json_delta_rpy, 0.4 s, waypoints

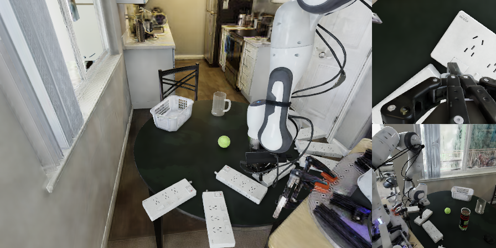R 329 30 76, -23 -6 -97, 69 69 -20, 0. Camera 56 644 738, 66 -51 -55, -60 -80 1

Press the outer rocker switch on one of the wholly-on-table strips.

{"arm": {"position": {"x": 1.1, "y": 3.8, "z": -15.7}, "rotation": {"roll": 0.1, "pitch": 0.1, "yaw": -1.8}}}
